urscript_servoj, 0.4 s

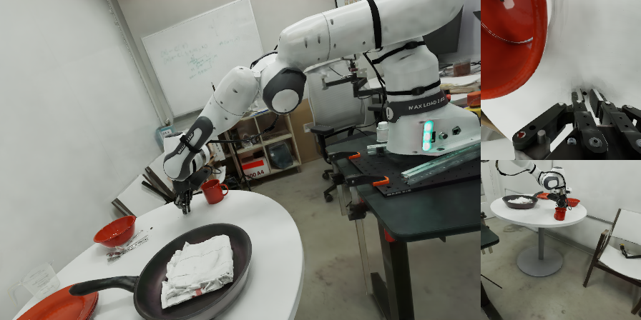R joints 3 87 -30 -45 40 141 -13, 815 -154 14, 26 -6 -96, 18 98 -1, 17. Camera 351 672 445, 19 -93 -31, -95 -10 -30
servoj([0.0580, 1.5100, -0.5163, -0.7808, 0.6936, 2.4555, -0.2323])
rq_move(206)

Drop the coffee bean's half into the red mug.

servoj([0.0394, 1.5132, -0.4820, -0.7748, 0.6787, 2.4858, -0.2365])
